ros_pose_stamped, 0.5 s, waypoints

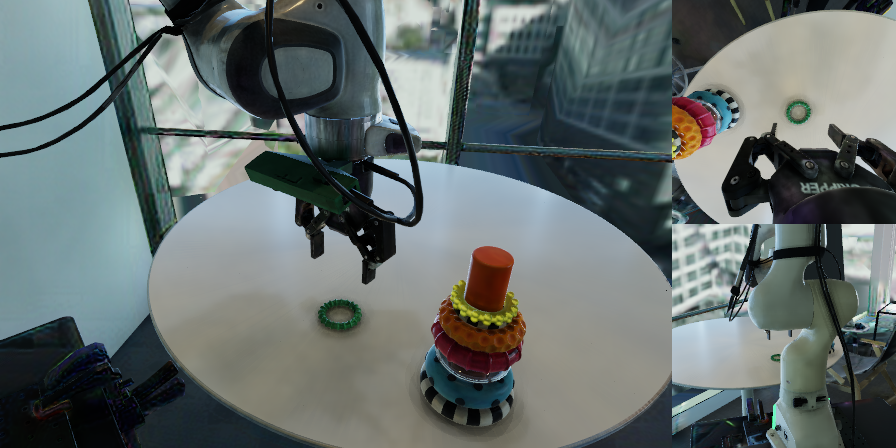R 502 -58 88, 0 0 -100, -17 99 0, 88. Camera 191 -426 417, 56 68 -47, 77 -63 0
pose: {position: {x: 0.5022, y: -0.0575, z: 0.0884}, orientation: {x: 0.083, y: -0.997, z: -0.001, w: 0.002}}
gripper: {position: 0.0876}

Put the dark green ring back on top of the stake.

pose: {position: {x: 0.5040, y: -0.0522, z: 0.0083}, orientation: {x: 0.077, y: -0.997, z: 0.000, w: 0.002}}
gripper: {position: 0.0878}
